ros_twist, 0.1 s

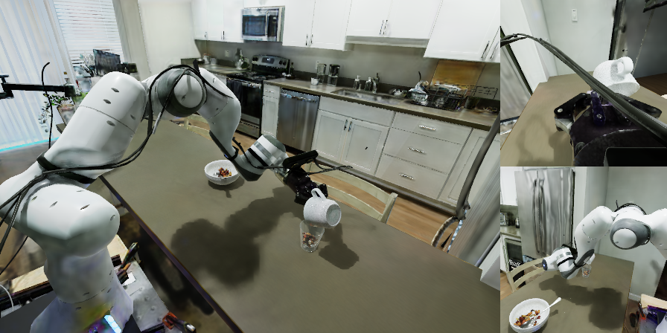R 598 -246 143, -23 -96 -15, -97 24 -4, 9. Camera 6 -500 617, 62 62 -49, 72 -70 2

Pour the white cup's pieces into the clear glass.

twist: {linear: {x: -0.009, y: 0.016, z: 0.054}, angular: {x: 0.74, y: -0.12, z: -0.01}}
gripper: {position: 0.000}
